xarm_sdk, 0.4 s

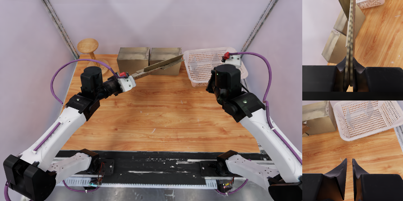R 319 -236 291, 90 -11 -42, -16 -98 -8, 12. L 332 136 280, 67 -68 -30, -68 -39 -62, 7. Camera -117 14 859, 51 2 -86, 2 -100 -2
right.set_servo_cartesian([318.6, -235.7, 291.4, -168.8, -64.4, -19.6])
right.set_gripper_position(120)
left.set_servo_cartesian([332.3, 136.0, 280.4, -115.9, -46.4, -116.3])
left.set_gripper_position(72)

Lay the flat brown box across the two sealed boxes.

right.set_servo_cartesian([294.1, -269.8, 259.4, -180.0, -60.3, 1.5])
right.set_gripper_position(117)
left.set_servo_cartesian([401.1, 146.1, 293.2, -97.8, -21.2, -144.1])
left.set_gripper_position(0)
